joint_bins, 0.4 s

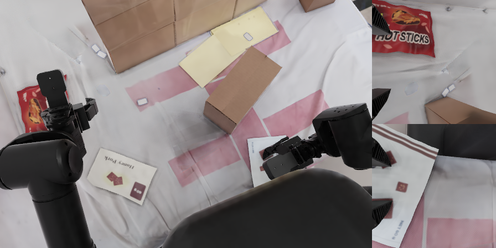R joints -21 -72 86 -121 -2 33 20, 138 -248 16, -1 27 -96, 100 3 0, 50. L joints -13 10 -11 -113 23 84 21, 504 191 164, 59 2 -81, -15 -98 -13, 79. Camera 152 29 976, 21 -10 -97, -44 -90 0

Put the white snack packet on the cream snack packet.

129 122 128 110 129 143 121 132 128 128 128 128 128 128 128 212
